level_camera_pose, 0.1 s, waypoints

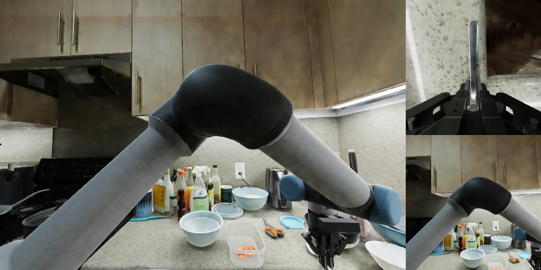R 383 376 495, 0 100 0, -99 0 11, 9. Camera 398, 0 -7 100, 100 3 0
R596594374500600500401500511009

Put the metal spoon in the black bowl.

R596585374500600500401500510000
